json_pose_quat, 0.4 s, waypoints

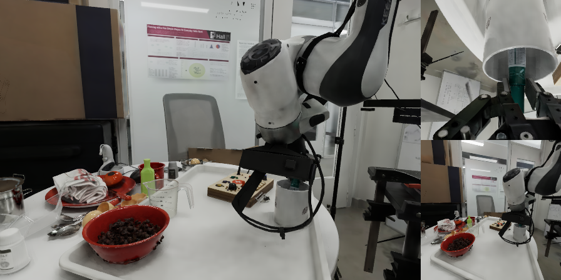R 375 -102 118, -17 -61 -77, 97 -26 -1, 21. Camera 348 491 306, 40 -90 -17, -91 -41 0
{"arm": {"position": [0.375, -0.102, 0.118], "rotation": [0.204, 0.745, 0.575, -0.270], "gripper": 0.021}}

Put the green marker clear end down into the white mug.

{"arm": {"position": [0.375, -0.102, 0.120], "rotation": [0.203, 0.748, 0.574, -0.265], "gripper": 0.050}}
